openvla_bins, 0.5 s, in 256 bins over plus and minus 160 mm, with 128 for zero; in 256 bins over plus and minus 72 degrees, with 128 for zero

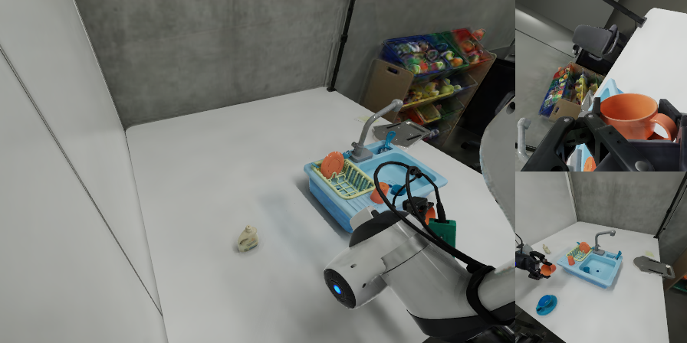R 403 110 596, 80 -24 55, 13 97 23, 68. Camera 640, 2 -75 -66

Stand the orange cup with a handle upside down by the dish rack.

96 104 148 189 106 168 79
